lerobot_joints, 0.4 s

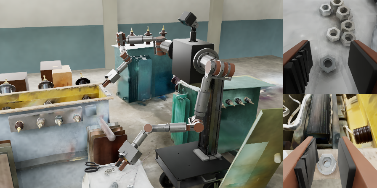R joints -8 43 -3 -114 31 78 90, 554 -344 290, 77 -1 -64, -1 -100 0, 20. L joints -100 -88 102 -78 26 52 -47, 647 426 27, 69 14 -71, 20 -98 0, 36. Camera 986 1739 978, -32 -88 -34, -94 34 0
{"right_j1.pos": -8.5, "right_j2.pos": 43.0, "right_j3.pos": -2.8, "right_j4.pos": -114.4, "right_j5.pos": 30.7, "right_j6.pos": 78.1, "right_j7.pos": 90.0, "right_grip.pos": 28, "left_j1.pos": -99.7, "left_j2.pos": -87.7, "left_j3.pos": 102.4, "left_j4.pos": -77.7, "left_j5.pos": 25.7, "left_j6.pos": 51.5, "left_j7.pos": -47.2, "left_grip.pos": 50}

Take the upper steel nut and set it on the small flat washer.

{"right_j1.pos": -7.3, "right_j2.pos": 43.4, "right_j3.pos": -5.3, "right_j4.pos": -113.7, "right_j5.pos": 30.6, "right_j6.pos": 76.5, "right_j7.pos": 91.5, "right_grip.pos": 23, "left_j1.pos": -99.8, "left_j2.pos": -87.9, "left_j3.pos": 102.1, "left_j4.pos": -77.1, "left_j5.pos": 25.9, "left_j6.pos": 51.0, "left_j7.pos": -47.9, "left_grip.pos": 49}
